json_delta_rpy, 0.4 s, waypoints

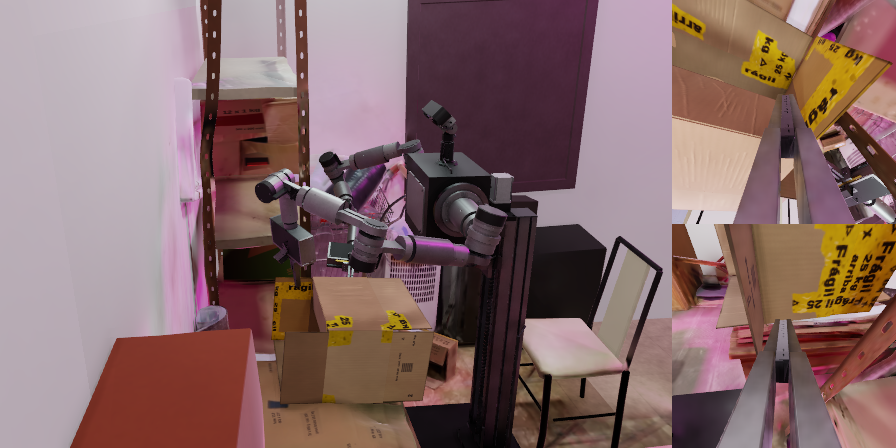R 292 24 180, 18 92 -36, 98 -15 10, 0. L 464 237 305, -8 -14 -99, 45 -89 9, 0. Camera 527 1773 1033, -10 -93 -34, -99 11 0

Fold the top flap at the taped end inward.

{"right": {"position": {"x": -0.1, "y": 0.1, "z": 0.0}, "rotation": {"roll": 0.0, "pitch": -0.1, "yaw": 0.0}}, "left": {"position": {"x": 15.8, "y": -49.1, "z": 17.7}, "rotation": {"roll": -3.1, "pitch": -2.9, "yaw": 1.5}}}
